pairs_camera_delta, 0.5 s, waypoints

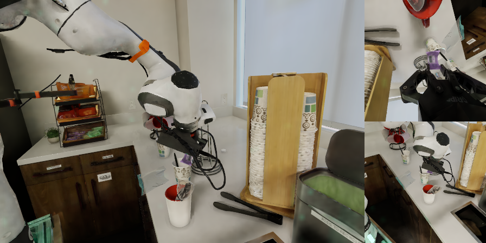R 27 109 742, 7 63 77, -90 -30 32, 41. Camera 503, -7 -96 -27

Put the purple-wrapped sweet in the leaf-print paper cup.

position x=-29 y=+3 z=+56 rotation rx=+6.1 ry=-12.6 rz=-19.9 grip=-39
